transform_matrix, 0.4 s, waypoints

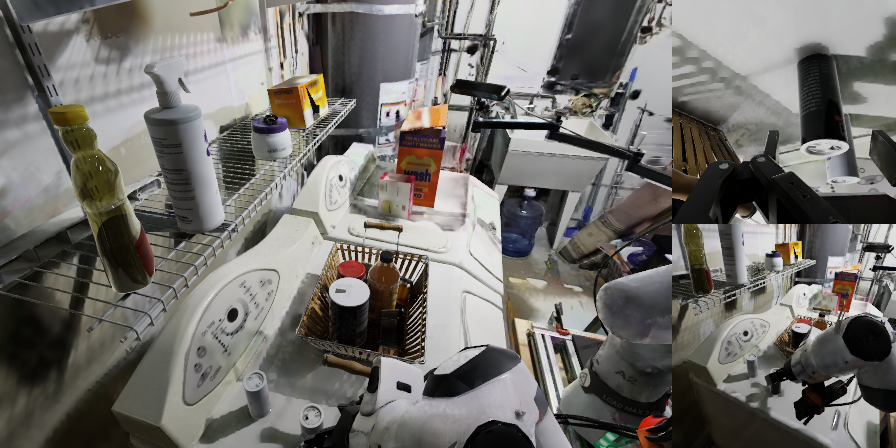R 511 274 97, 53 -36 -77, 56 83 0, 65. Camera 412 538 650, 24 -80 -54, -96 -29 0
matrix: -0.635 0.560 0.532 0.511 0.432 0.829 -0.356 0.274 -0.640 0.003 -0.768 0.097; gripper: 0.065

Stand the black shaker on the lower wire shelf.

matrix: -0.633 0.557 0.538 0.536 0.427 0.830 -0.357 0.262 -0.646 0.004 -0.763 0.068; gripper: 0.066
